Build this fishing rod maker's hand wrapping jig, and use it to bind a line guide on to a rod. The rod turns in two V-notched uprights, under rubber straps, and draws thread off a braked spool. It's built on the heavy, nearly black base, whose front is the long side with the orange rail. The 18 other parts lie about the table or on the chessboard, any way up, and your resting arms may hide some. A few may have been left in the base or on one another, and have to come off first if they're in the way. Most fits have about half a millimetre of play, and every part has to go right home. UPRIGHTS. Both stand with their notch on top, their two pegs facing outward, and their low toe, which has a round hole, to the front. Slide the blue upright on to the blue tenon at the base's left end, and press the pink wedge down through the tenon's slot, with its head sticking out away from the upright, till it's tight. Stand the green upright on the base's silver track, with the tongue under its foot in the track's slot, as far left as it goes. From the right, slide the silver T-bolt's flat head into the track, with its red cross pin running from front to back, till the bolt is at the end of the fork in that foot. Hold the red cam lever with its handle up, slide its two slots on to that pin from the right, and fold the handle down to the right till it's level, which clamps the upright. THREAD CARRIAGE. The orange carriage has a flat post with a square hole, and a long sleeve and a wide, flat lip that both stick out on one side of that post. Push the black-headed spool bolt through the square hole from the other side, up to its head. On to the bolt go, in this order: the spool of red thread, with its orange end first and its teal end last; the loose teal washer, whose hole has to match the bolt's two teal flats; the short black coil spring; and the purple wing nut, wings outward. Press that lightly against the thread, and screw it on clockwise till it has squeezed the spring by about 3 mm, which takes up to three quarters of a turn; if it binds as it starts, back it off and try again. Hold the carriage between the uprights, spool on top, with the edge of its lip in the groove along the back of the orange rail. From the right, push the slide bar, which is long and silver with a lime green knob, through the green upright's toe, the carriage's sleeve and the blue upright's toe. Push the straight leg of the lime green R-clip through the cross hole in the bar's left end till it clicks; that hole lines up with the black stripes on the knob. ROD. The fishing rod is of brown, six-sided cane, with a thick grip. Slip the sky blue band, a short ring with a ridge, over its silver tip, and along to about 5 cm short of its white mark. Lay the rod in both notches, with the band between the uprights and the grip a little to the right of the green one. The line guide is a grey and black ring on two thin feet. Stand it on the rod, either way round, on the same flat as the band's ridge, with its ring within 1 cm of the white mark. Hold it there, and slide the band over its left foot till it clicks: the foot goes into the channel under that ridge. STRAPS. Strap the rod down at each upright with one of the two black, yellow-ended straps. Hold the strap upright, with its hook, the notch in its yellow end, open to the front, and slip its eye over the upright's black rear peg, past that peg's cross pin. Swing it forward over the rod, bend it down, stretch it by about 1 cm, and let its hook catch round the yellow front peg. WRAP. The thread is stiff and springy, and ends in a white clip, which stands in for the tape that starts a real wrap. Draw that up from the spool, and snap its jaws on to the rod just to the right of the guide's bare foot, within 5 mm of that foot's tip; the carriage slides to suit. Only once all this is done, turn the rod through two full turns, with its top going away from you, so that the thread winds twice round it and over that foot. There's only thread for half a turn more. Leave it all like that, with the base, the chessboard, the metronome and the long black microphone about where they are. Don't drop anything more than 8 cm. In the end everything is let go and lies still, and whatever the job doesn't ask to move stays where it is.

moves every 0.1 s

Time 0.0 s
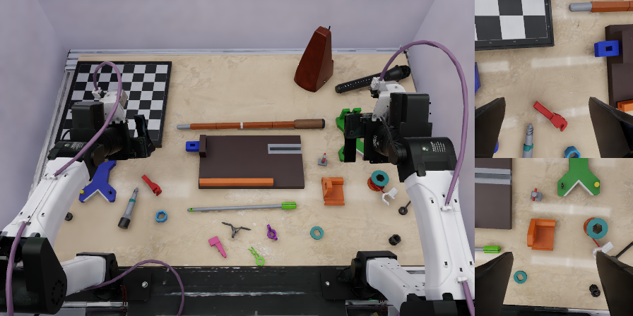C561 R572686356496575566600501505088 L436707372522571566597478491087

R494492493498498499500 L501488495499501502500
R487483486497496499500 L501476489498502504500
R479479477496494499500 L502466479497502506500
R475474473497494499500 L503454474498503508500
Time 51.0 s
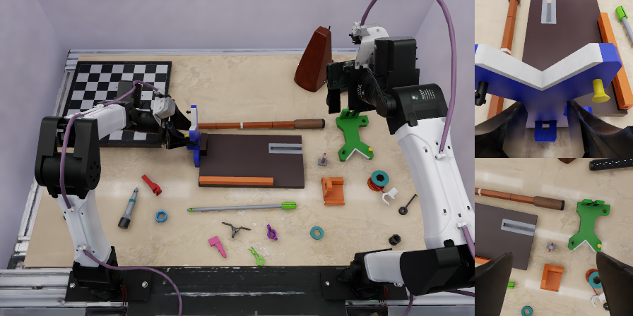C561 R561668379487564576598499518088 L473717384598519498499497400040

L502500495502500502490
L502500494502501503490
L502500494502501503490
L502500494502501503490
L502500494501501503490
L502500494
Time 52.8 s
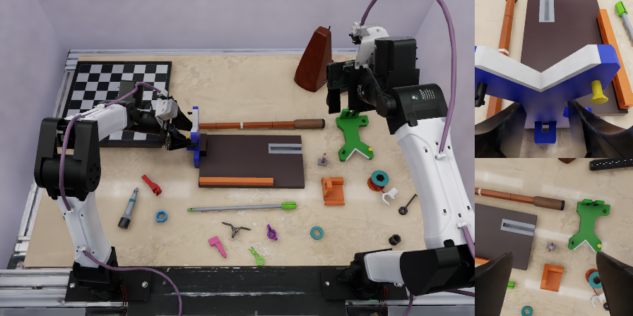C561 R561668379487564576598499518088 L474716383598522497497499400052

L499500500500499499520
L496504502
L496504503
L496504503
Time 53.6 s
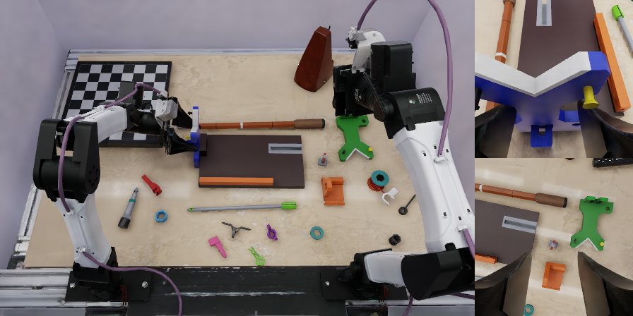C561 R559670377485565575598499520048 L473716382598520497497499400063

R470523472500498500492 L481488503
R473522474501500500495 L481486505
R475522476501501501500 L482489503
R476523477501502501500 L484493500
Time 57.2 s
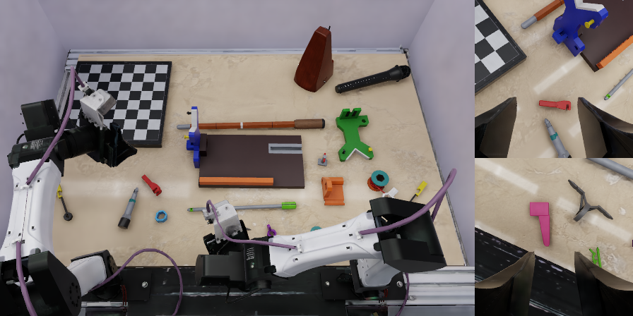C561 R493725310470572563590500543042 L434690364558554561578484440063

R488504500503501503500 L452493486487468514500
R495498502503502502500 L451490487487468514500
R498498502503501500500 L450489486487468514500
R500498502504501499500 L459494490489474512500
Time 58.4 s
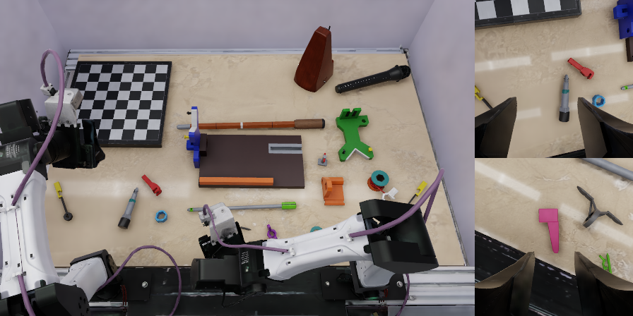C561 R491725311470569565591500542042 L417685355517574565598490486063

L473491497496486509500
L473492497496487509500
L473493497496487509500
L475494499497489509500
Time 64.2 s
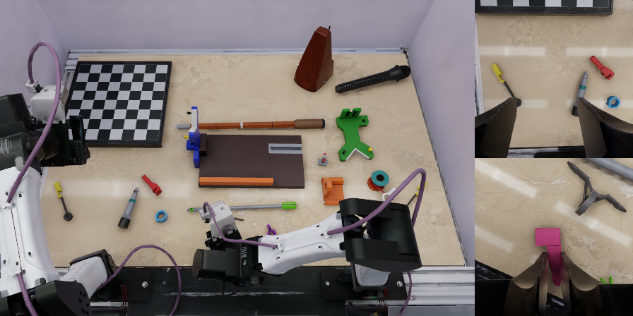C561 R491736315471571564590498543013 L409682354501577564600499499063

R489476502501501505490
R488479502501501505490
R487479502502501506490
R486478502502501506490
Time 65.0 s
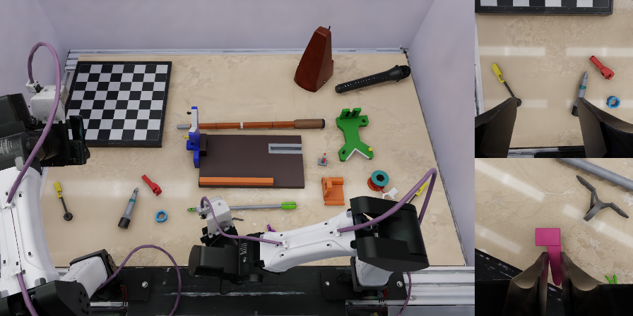C561 R488730315467570564590503543013 L409682354501577564600499499063

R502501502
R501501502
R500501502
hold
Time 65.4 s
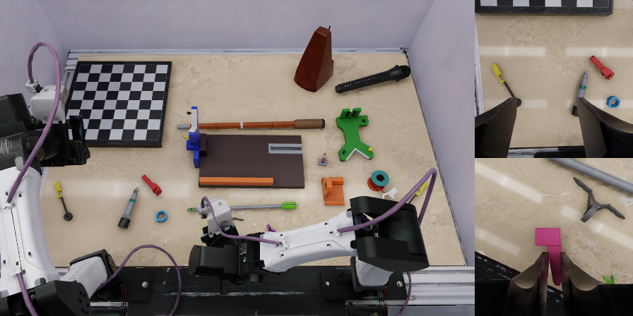C561 R488730316468569565591502542013 L409682354501577564600499499063

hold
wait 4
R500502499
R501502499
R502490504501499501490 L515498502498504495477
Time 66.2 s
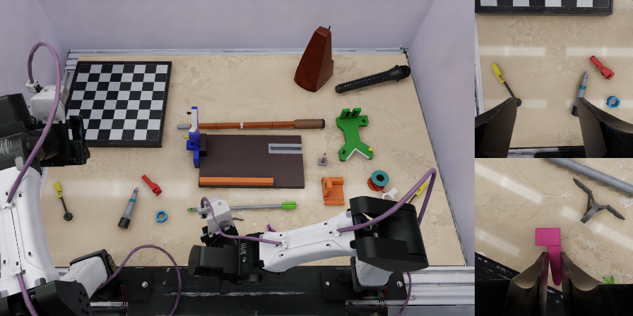C561 R488729316468569565591502542013 L409682354501577564600499499060

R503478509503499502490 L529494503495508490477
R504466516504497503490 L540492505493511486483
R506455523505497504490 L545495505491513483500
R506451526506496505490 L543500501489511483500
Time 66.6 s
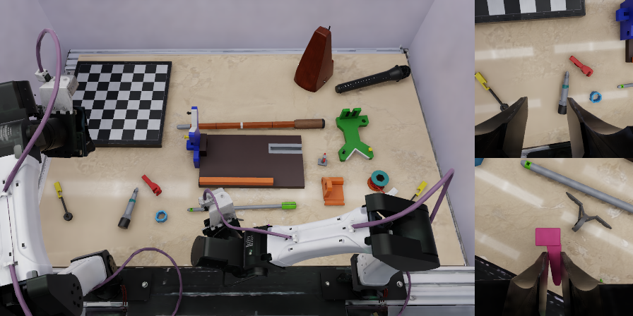C561 R489722320466566567590503543013 L418678357515578561599490489040

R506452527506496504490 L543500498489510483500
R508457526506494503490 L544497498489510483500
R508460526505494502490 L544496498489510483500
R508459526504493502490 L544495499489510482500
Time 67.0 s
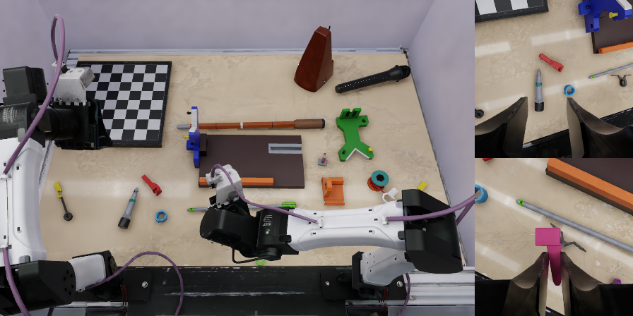C561 R492710330464560571590503543013 L429675358531579553595477480040

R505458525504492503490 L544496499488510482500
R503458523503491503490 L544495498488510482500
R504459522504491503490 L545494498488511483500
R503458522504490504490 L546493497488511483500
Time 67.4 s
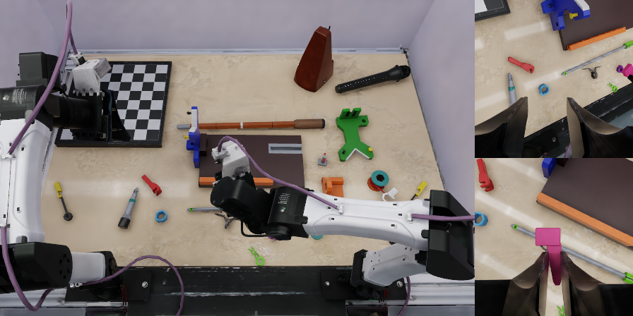C561 R494699340461556573589504545013 L439672359546577543588462472040

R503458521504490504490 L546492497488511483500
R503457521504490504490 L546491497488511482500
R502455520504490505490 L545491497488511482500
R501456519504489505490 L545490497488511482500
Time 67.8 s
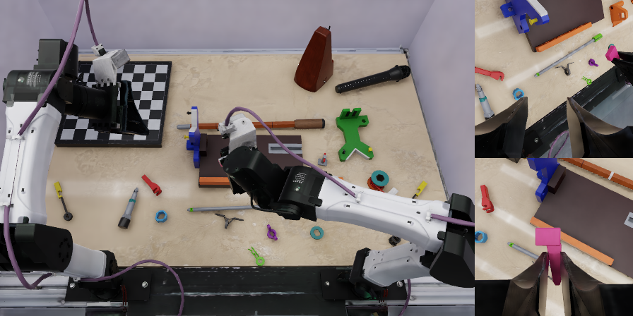C561 R496687349458551575588504547013 L451669361561573532579449466040

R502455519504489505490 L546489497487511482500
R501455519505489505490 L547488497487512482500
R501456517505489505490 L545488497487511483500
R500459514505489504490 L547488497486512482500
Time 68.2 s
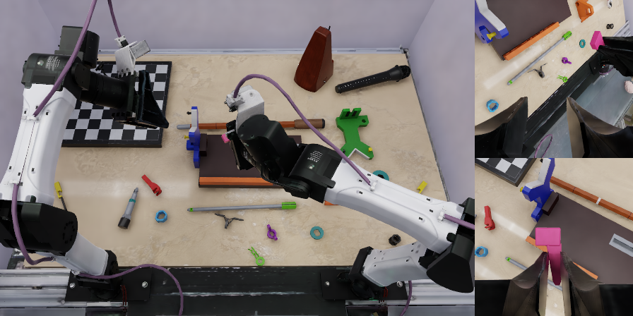C561 R498677356455547576587505549013 L461666362572566522569438462040

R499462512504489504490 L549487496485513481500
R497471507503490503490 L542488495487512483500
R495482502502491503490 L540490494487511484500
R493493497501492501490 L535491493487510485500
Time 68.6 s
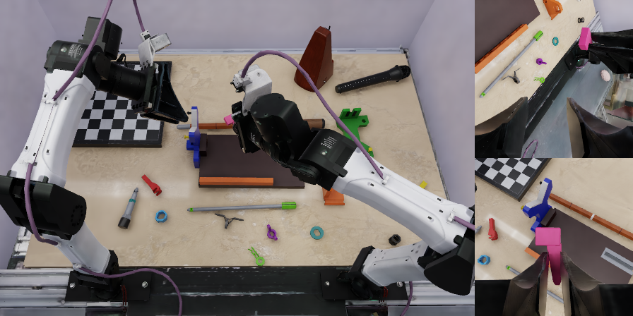C561 R500667361451543576585505552013 L472663364582557509555427460040

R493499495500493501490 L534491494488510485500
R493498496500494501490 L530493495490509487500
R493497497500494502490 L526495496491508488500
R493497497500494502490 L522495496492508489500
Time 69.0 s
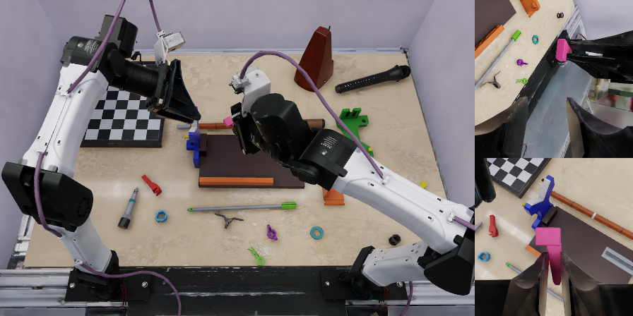C561 R499668360449544574584505554013 L480661363588548498544418462040

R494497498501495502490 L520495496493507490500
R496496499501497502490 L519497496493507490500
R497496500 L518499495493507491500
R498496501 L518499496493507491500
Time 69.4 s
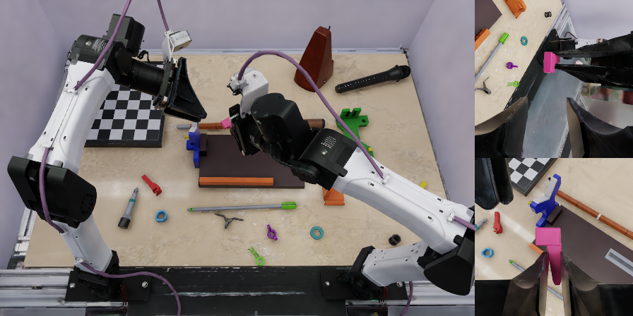C561 R498668360447544572582506557013 L483660363590543494538415462040

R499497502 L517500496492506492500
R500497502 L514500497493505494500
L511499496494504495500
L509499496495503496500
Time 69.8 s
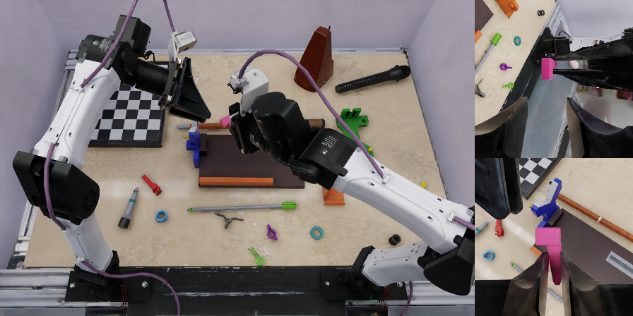C561 R498667360446543572582506557013 L485660363591539490533413463040

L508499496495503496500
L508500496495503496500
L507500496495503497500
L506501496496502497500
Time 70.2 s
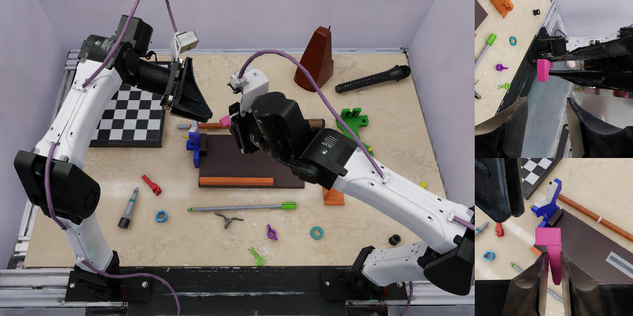C561 R498667360446542572582506557013 L487660363592537488531412464040

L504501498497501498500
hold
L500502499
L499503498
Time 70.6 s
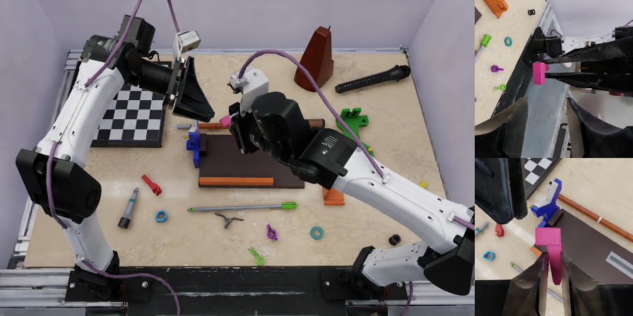C561 R498667360446542572582506557013 L487659363593535487529411465040

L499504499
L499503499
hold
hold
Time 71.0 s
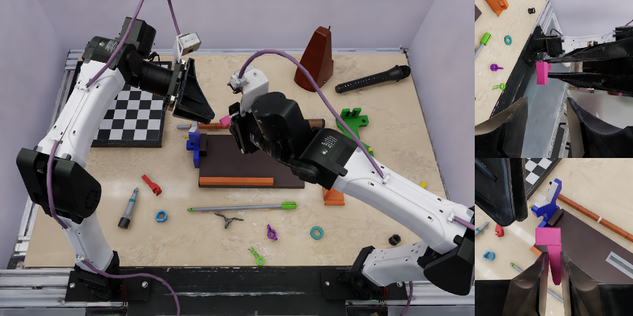C561 R498667360446542572582506557013 L487660363593535486529410466040

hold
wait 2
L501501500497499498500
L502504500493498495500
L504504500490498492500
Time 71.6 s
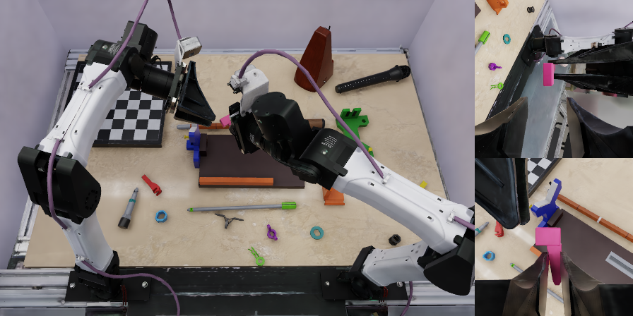C561 R498667360446542573582506557013 L488663363593534485529408472040

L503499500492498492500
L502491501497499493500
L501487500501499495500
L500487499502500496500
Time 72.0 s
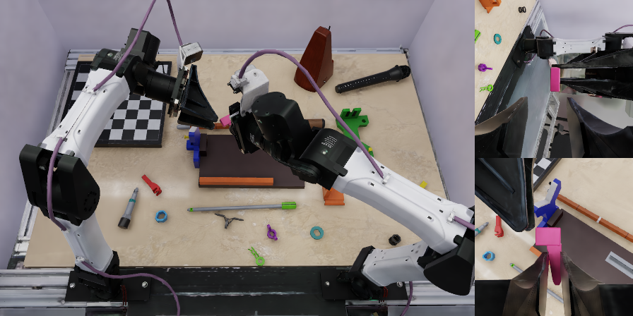C561 R498666360446542573582506557013 L489665363595529485525406478040

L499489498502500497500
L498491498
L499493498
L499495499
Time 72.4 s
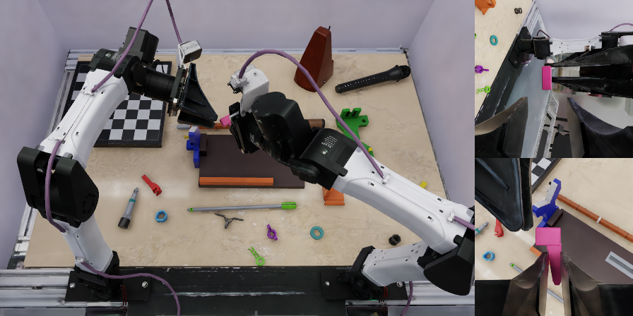C561 R498666360446542573582506557013 L489663362595527485523405477040

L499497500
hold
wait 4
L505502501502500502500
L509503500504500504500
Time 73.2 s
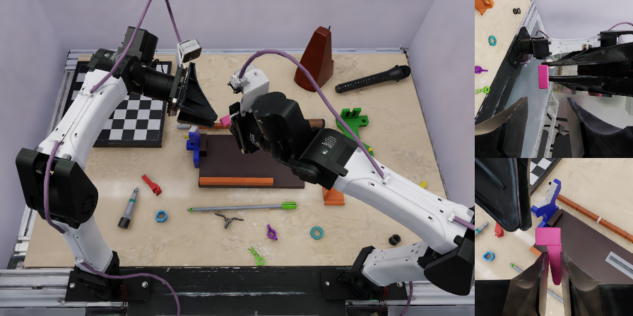C561 R498666360446542573582506557013 L489662362595526485522405477040

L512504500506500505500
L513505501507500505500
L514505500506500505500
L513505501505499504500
